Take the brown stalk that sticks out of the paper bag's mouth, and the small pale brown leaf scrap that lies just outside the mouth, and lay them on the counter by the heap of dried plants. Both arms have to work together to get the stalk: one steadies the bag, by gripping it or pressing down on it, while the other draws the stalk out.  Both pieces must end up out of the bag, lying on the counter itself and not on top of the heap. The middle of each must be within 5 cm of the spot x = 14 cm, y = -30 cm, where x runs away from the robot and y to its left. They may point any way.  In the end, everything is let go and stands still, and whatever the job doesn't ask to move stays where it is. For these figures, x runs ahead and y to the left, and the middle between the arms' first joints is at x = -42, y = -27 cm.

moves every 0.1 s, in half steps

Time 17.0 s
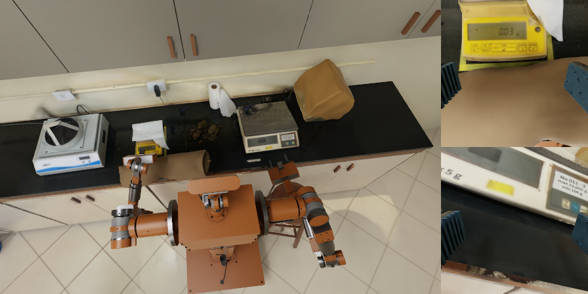C562 R579832404492536593593469520088e612812262 L382815405495582557600501508089e378819321

R480496498496492498500 L518498498504500500491
R460498494490486495500 L537496496508498501491
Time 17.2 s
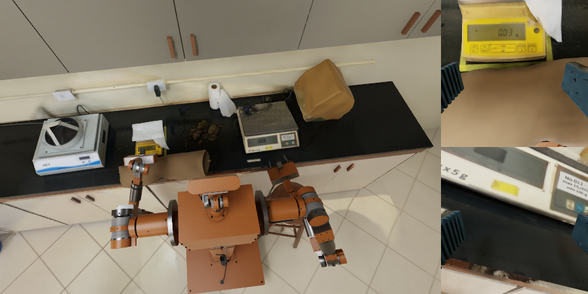C562 R577832404489538592592469524088e614812264 L384815405493581559600502508083e380820320

R432492493489476493490 L557498494510498501482
R410490491485466490490 L571496491514500501485
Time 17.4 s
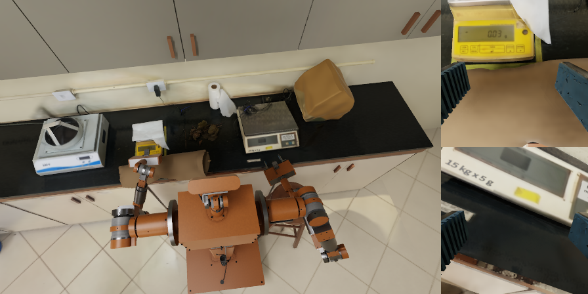C562 R568831403480544588588469535081e618813270 L390815404492578562600503509071e384822318

R402488490483462488488 L575498490516500500478
R400488492483462490491 L573500489514498499482
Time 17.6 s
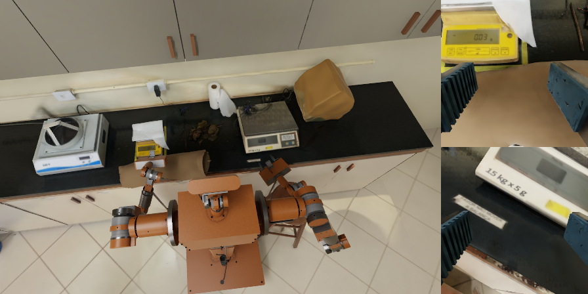C562 R557830401470551580581469550074e622814280 L398814404492574567599502510057e390824313

R400488494483462490488 L573500489516498500472
R398490494483462488491 L573500489518498500478
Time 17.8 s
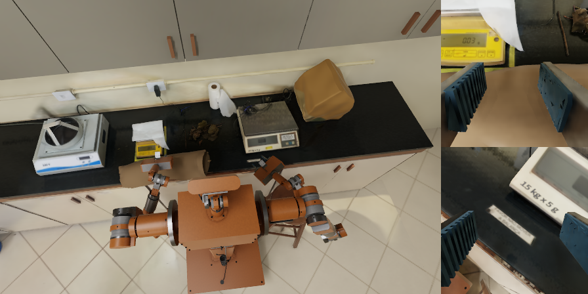C562 R546830399461558571571471564067e622817293 L406814403491568572599502511040e395826308

R398492494485462490488 L574506487516498502469
R396494494485460490491 L573506489518498502478
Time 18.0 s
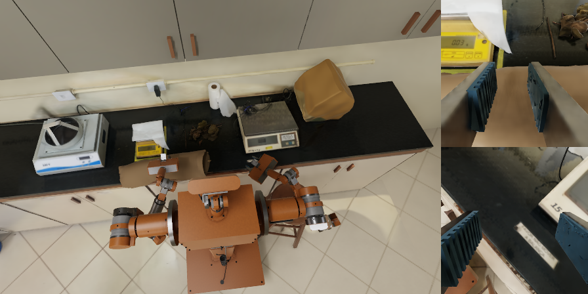C562 R534829398452564560559473576059e618820307 L414814402490563577599502512021e400827301

R398500494483462490488 L563510490516500500475
R396500496483462490491 L555516489512500499483
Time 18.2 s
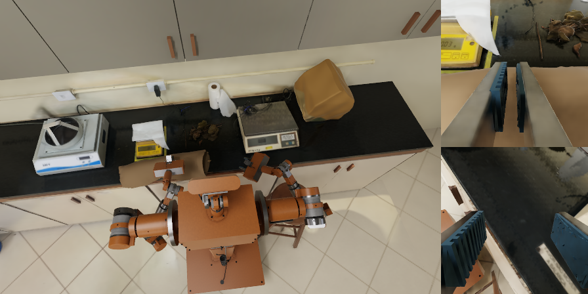C562 R523829396447570548546477585052e612821320 L421815401490558581599501512004e403828295

R394504493483462490488 L531520493506498501493e525502456
R394506493483462492491 L511524495e515500471
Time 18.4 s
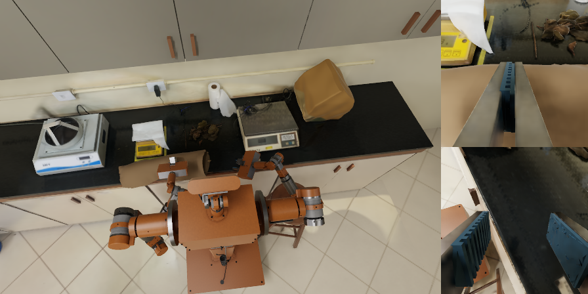C562 R512830395444575535533482593045e603821332 L424818401490557582599501512000e405828291

R395510489483460490488 L500518498
R397512490483462490491 L498512500
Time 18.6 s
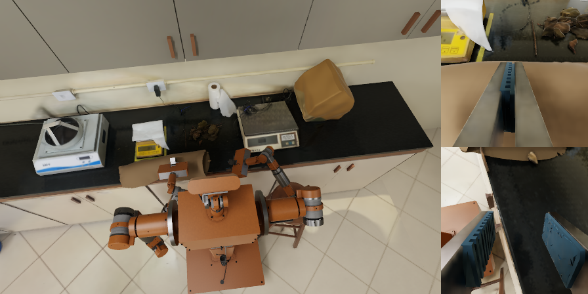C562 R500832394442579521518488598037e594820342 L424819401490557582599501512000e405828289

R401514490483464492489 L498510500
R406516491483464492491 L498512500
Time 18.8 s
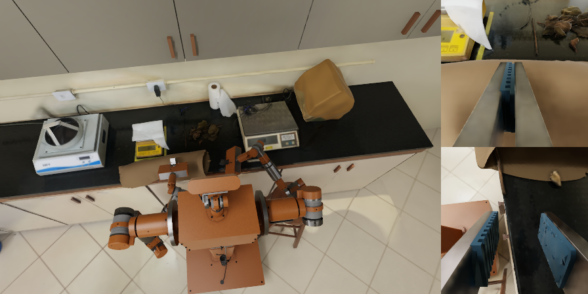C562 R490834392443582507504494600030e585817350 L424820401489557582599501512000e404828288

R430512493489474493493 L498506500
R450508495492482495495 Le513500495
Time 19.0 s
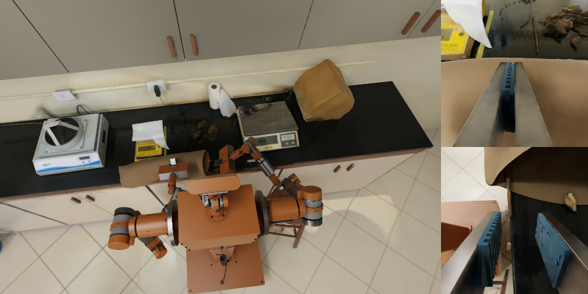C562 R483835391444583499495498600026e578815354 L423821401489557582599501512000e404828287

R476506498496490498500 Le515500495
R496500502
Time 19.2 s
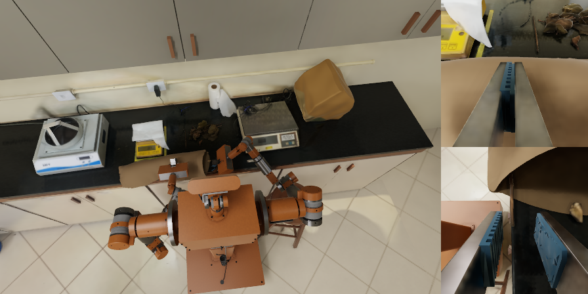C562 R481835391444583496493499600025e576814356 L424821400489557582599501512000e405828286

hold
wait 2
R498506498501498492500 L500504500
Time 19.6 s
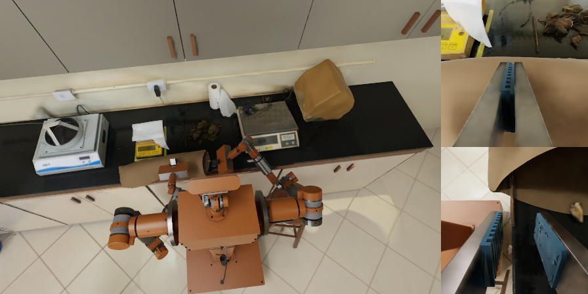C562 R481835391445584496492499600025e576814356 L424821400489557582599501512000e405828286

R494506497501498486500 L500510500
R488506497502498478500 L500510500
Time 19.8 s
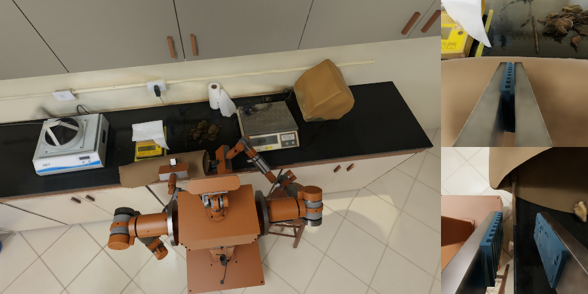C562 R480836391451587496491499600025e573812358 L424822401489557582599500513000e405828286

R486510497503496472500 L500510500
R482508494505494470500 L500510500
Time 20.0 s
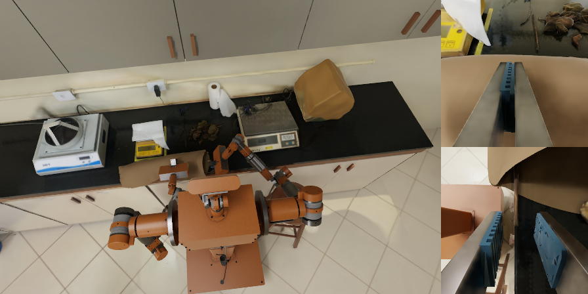C562 R479837390461592497490499599025e567809362 L424823401489557582599500513000e404828285

R484510494505496466500 L500512500
R486512497503496466500 L500512500
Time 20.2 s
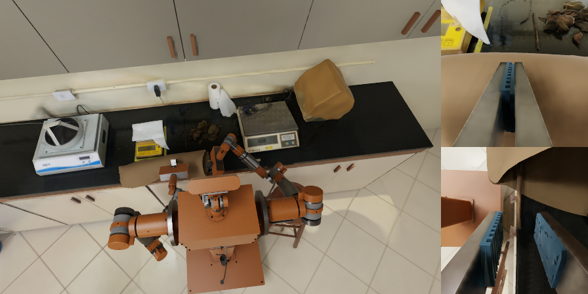C562 R478839389474597498488499599025e560805365 L424824401489556582599500513000e404828284

R488512497503494468500 L498510500
R492512499505494470500 L498510500
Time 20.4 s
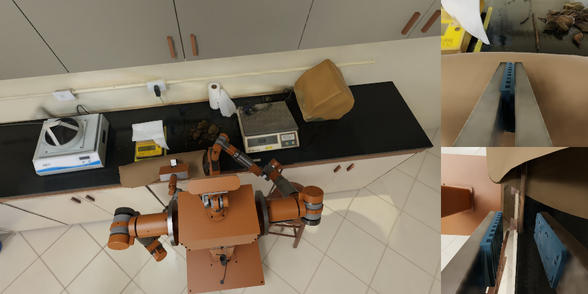C562 R477841389486599499486499599025e554801367 L424825401489556582599500513000e403828284

R496514500505496472500 L498512500
R498516498502498480500 L498508498
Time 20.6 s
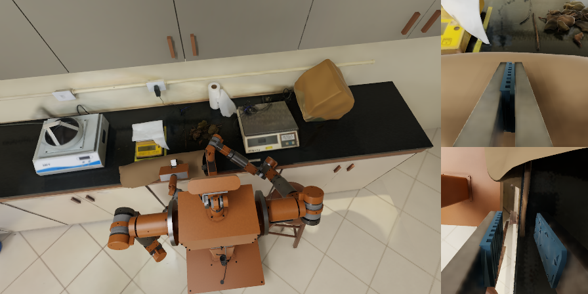C562 R476842389495600500485499599025e549798368 L424825401490555583599500512000e403828283

R498516500501498490500
R500516500
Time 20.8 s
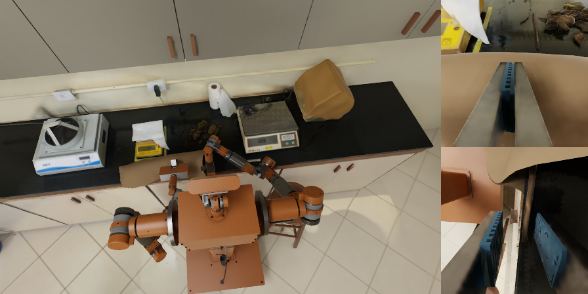C562 R476844389498600500485500599025e547798368 L424825401490555583599500513000e403828283

R500514500
R500508500500500500475e495508489
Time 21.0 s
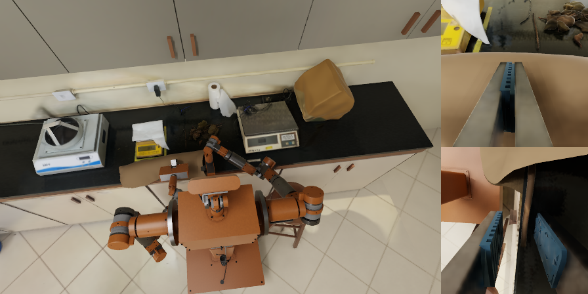C562 R476845390498600501484499599020e547798368 L424825401490555583599500513000e403828283

R502502500500500498475e495506491
R500500496498500498486
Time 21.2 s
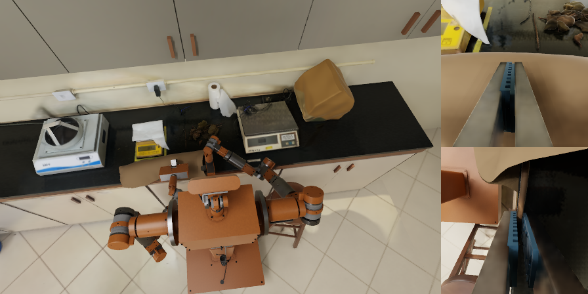C562 R476845390499600501485499599004e546798367 L424825401490555583599500513000e403828283

hold
hold
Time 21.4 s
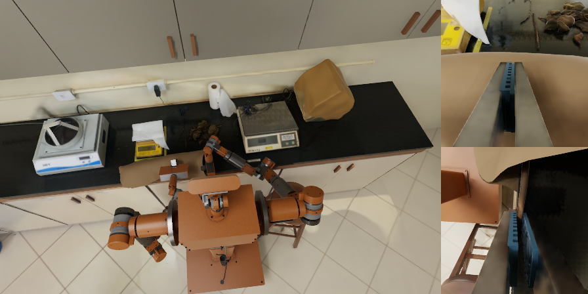C562 R476845390499600501485499599004e546798367 L424825401490555583599500513000e403828283

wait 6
R508496503 L500502500
R516492504 L500500500
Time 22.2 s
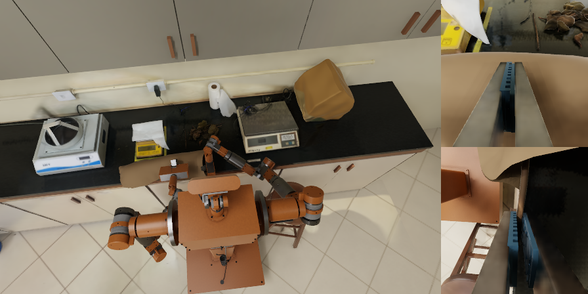C562 R477845389499600500485500599004e547798367 L424825401490555583599500513000e403828283

R527494509
R539496512 L500500498
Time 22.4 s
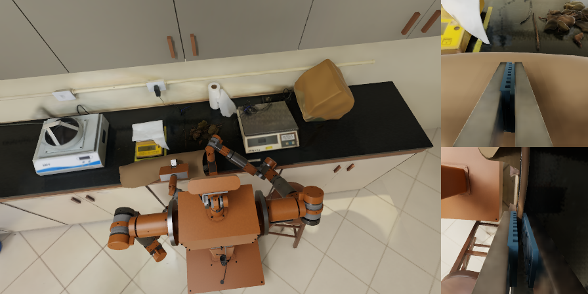C562 R481844390500600500485500599004e550799368 L424825401489556582599500513000e403828283

R547498515
R549500517
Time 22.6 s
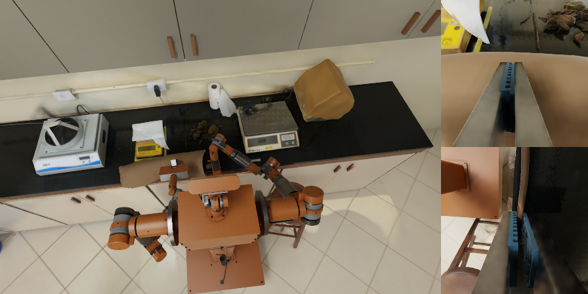C562 R486844392500600500485500599004e554800369 L424825401489556582599500513000e403828283

R549500517
R549500517e537514496
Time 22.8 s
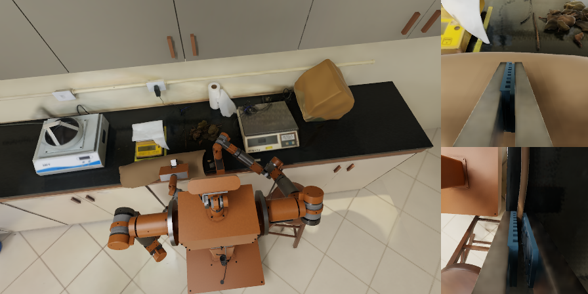C562 R491844394500600500484500599004e558801369 L424825401489556582599500513000e403828283

R544490519e530510499
R540480518
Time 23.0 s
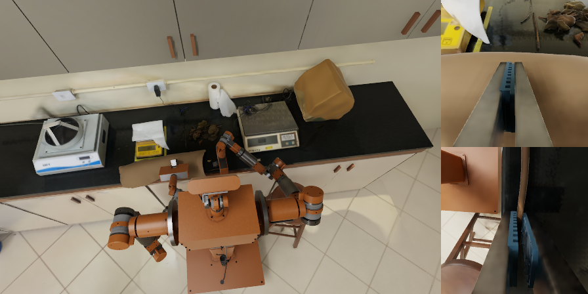C562 R496843395500600500485500599004e561802369 L424825401489556582599500513000e403828283

R526474517
R513472515
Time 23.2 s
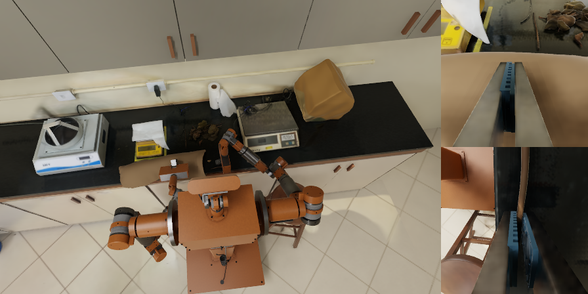C562 R499840397500600500485500599004e563801371 L424825401489556582599500513000e403828283

R505482509
R502496502
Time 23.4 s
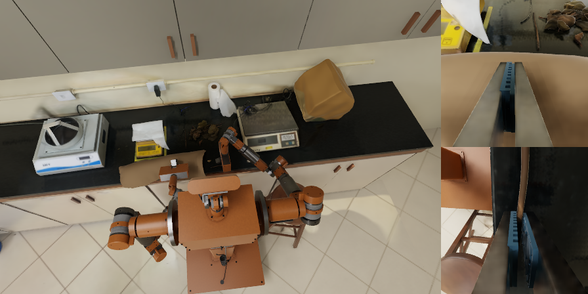C562 R499838398500600500485500599004e563800372 L424825401489556582599500513000e403828283

hold
hold
R496498520500502500497 L498486500
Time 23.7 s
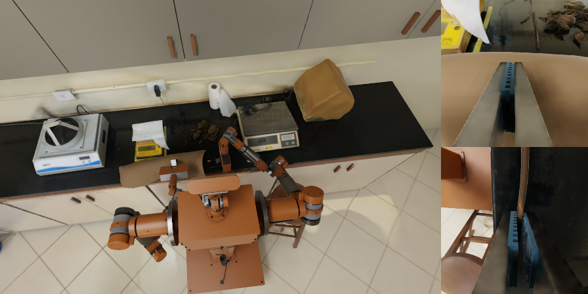C562 R498838399500600500485500599004e562800372 L423825401489556582599501513000e403828284

R494498538500506500497 L498472500
R494496564500510500497 L500464498
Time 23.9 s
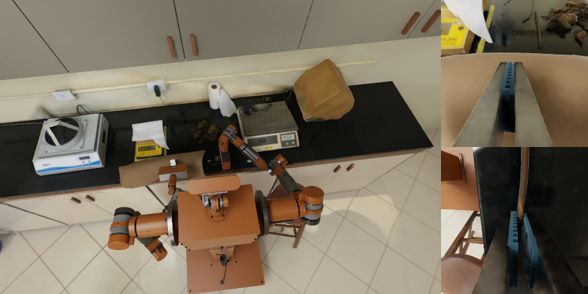C562 R498838404499600500488500599004e562797374 L423823400489557581599501513000e404828285

R492496584500512500497 L499460494
R491494594500514500497 L494462483
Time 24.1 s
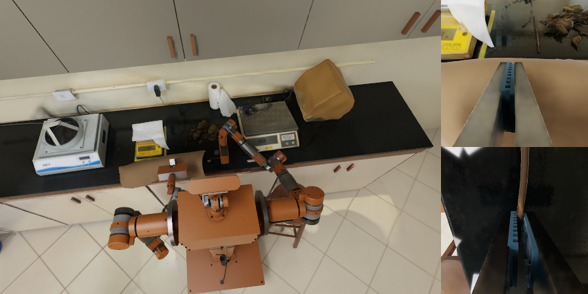C562 R497838414499600500493500600004e559793377 L423819399489557581599501513000e406828287

R488492597500516500497e459456524 L490464475
R490494598500516500497e454450521 L487474467
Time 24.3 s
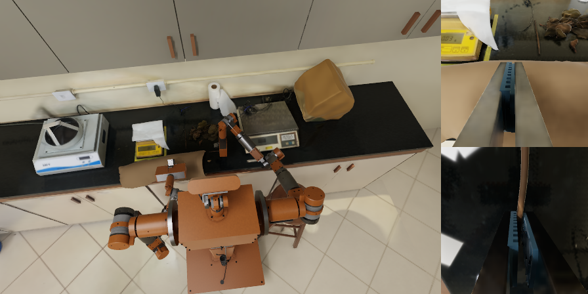C562 R496837425499600501499499600004e555788380 L421815396489557582599501513000e407828286

R485494591500514500497 L484480462e517498468
R490508575500512500497 L485486466e524498464
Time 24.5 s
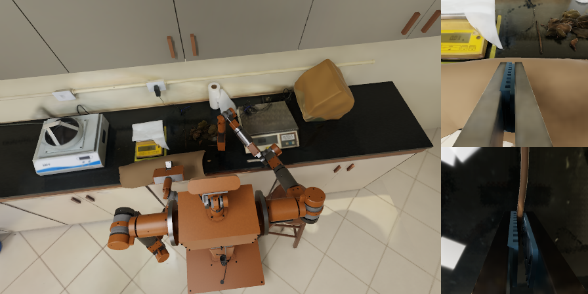C562 R494837435499600501504499600004e551782383 L419813392489557582599501513000e408828283

R492524556500508500497 L489490471
R497532528 L496494483
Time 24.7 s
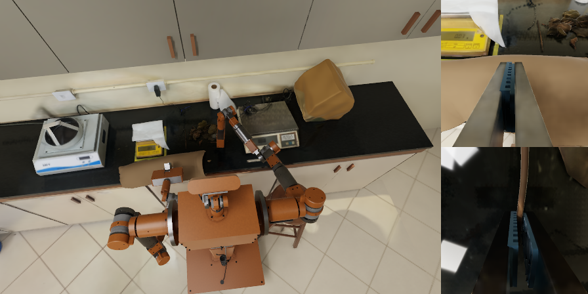C562 R493841440498600501507499600004e548778384 L418812389489557582599501513000e410828280

R499532508
R500524502e483508488 Le521498492
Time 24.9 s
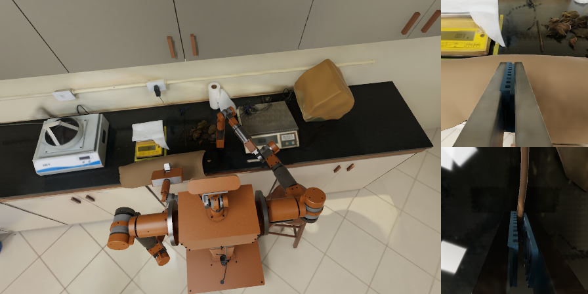C562 R494843441499600501507499600004e547778384 L418812389489557582599501512000e410828280

R500514500e483508488 Le525496490
R494508495498500502515
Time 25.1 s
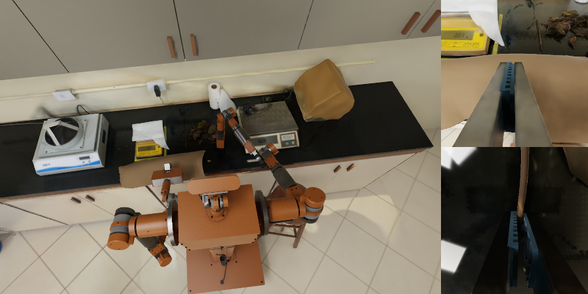C562 R493845441499600501507499600007e546779383 L419812389489557582599501512000e412828279

R500502498498500500515
R502500498500500500508
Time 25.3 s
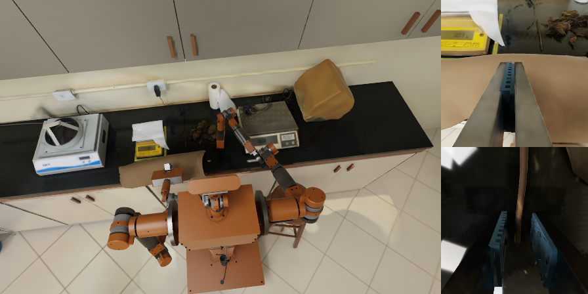C562 R493845441499600501507499600018e546779383 L419812389489557582599501513000e412828279

hold
hold
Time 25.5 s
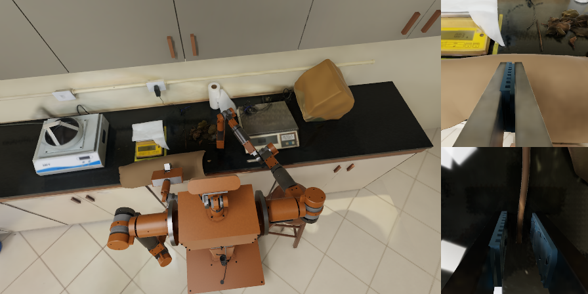C562 R493845441499600501507499600018e546779382 L419812389489557582599501512000e412827279

hold
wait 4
R498480500
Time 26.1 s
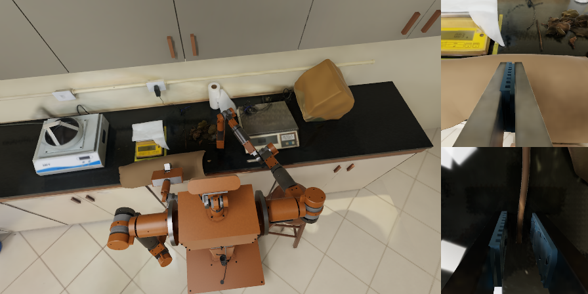C562 R493845440499600501507499600018e546779383 L419812389489557582599501512000e413827278

R498458500
R479456472500492504504
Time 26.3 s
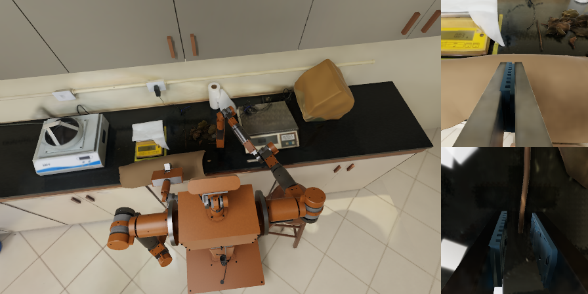C562 R493840439499600500506500600019e546779383 L419812389489557582599501512000e413827278

R462462440499486506504
R450484421501486508505
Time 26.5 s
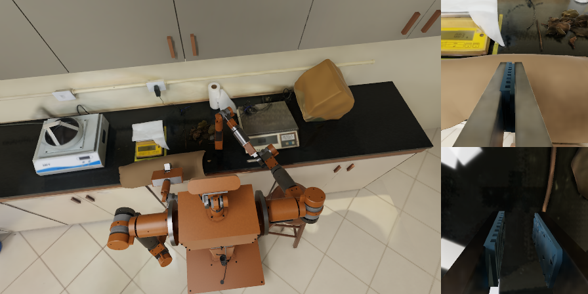C562 R488836432496600500501500600023e545783380 L419812389489557582599501512000e413827278

R443504412501488508500e473556445
R445512410499488506505e466550440
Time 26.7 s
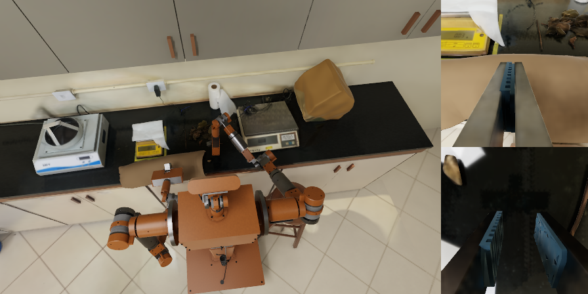C562 R482837422494600500496499600026e543788374 L419812389489557582599501512000e413827278

R443510410497488506500
R458506435500490504500
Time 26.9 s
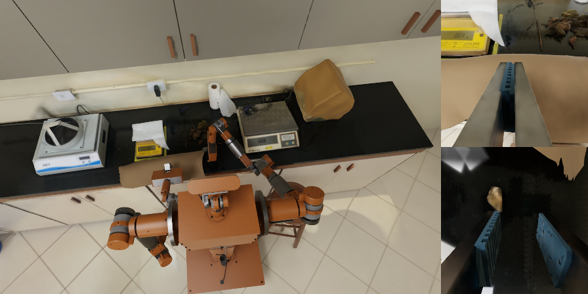C562 R476837414491600499492500600029e540792370 L419812389489557582599501512000e413827278

R472504455500494504500
R486502478
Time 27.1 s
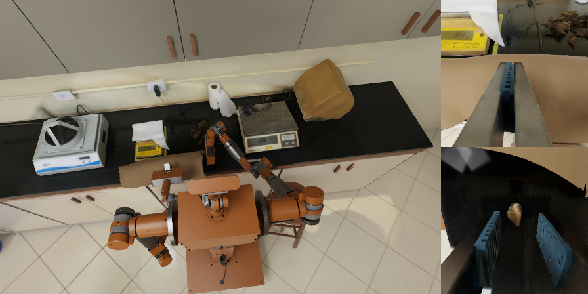C562 R474838410490600499491500600029e539793368 L419812389489557582599501512000e413827278

R496502496
hold
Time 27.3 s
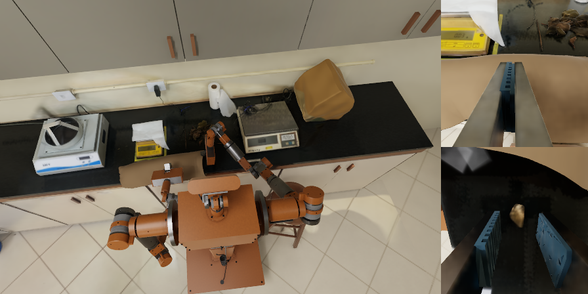C562 R474838409490600499490500600029e539794367 L419812389489557582599501512000e413827278

hold
R502514498
R504526498500502500500
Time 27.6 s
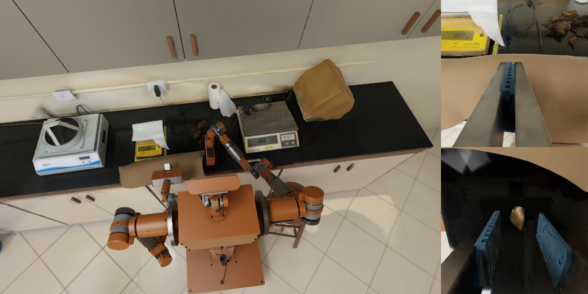C562 R474839409490599499491500600029e539794367 L419812389489557582599501512000e413827278

R504530498
R502530498
